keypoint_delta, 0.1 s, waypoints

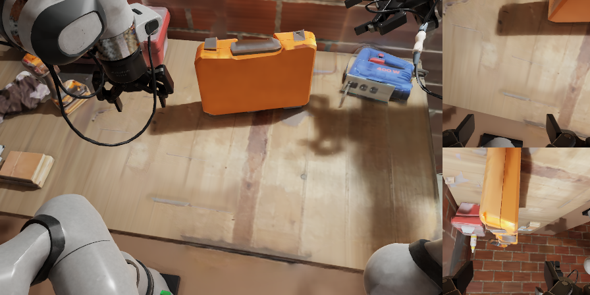R 258 583 705, -89 45 -5, 7 3 -100, 89. L -215 596 479, -1 100 0, 100 1 6, 90. Camera 915, -7 85 53, 100 8 0

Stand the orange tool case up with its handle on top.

R510492489504509503503501494 L500500501501500498501501497
